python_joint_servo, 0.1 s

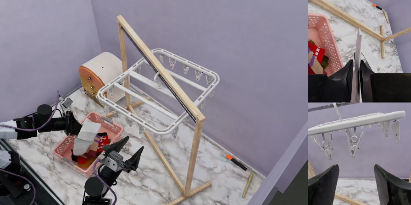R joints 34 51 49 29 27 -7, 307 -189 453, 91 8 40, 13 -99 -10, 59. L joints -25 58 37 6 4 -43, 314 127 230, 85 -46 -26, -19 -73 66, 12. Camera -86 -638 1371, 48 43 -76, 67 -74 0
right.servo_j([0.593, 0.888, 0.857, 0.503, 0.469, -0.118])
right.gripper.move(0.059)
left.servo_j([-0.429, 1.018, 0.651, 0.109, 0.071, -0.744])
left.gripper.move(0.012)

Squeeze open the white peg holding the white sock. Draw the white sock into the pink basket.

right.servo_j([0.612, 0.747, 0.765, 0.409, 0.493, -0.139])
right.gripper.move(0.070)
left.servo_j([-0.309, 1.154, 0.612, 0.124, 0.197, -0.817])
left.gripper.move(0.000)
